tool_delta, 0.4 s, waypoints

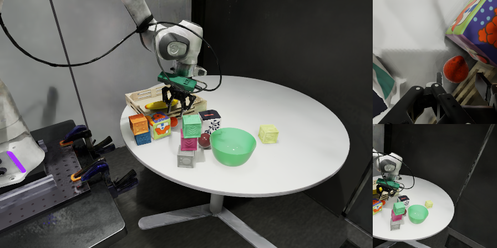R -45 451 810, -19 98 -5, -92 -17 34, 52. Camera 521, 0 53 85, 100 0 0

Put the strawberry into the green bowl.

R500500545499507495501
